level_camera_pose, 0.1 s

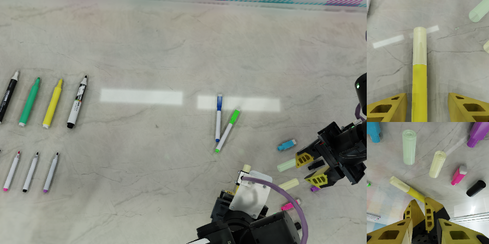R 234 659 149, -51 84 -20, 54 13 -83, 22. L 119 729 101, 22 79 57, 94 -1 -35, 37. Camera 755, 0 94 35, 100 0 0
R559665287449584480554513417022 L530682275522579557594499465037

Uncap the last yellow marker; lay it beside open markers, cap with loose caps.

R559665287449584480554513417021 L527686274520581556594501465037
